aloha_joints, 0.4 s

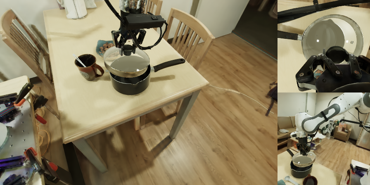R joints -23 29 33 -109 -16 124 -69, 581 75 193, -16 0 -99, -99 4 16, 54. Camera 356 -416 584, 31 54 -78, 87 -49 0
[-0.405, 0.498, 0.573, -1.900, -0.285, 2.156, -1.203, 0.62]

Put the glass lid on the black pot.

[-0.380, 0.566, 0.560, -1.812, -0.284, 2.112, -1.184, 0.16]
